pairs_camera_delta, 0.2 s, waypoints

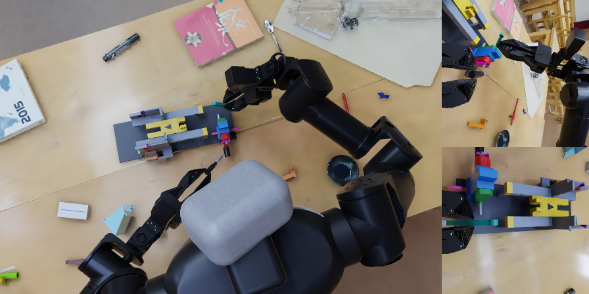R 17 -123 1359, -55 25 80, -19 -97 17, 8. L -40 71 1246, 61 -63 48, 75 66 -9, 11. Camera 1403, 0 -16 -99

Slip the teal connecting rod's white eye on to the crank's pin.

R: position x=-54 y=+13 z=-17 rotation rx=+0.1 ry=-4.9 rz=+0.4 grip=-8 | L: position x=+0 y=+1 z=+0 rotation rx=-0.4 ry=+0.0 rz=-0.5 grip=-11
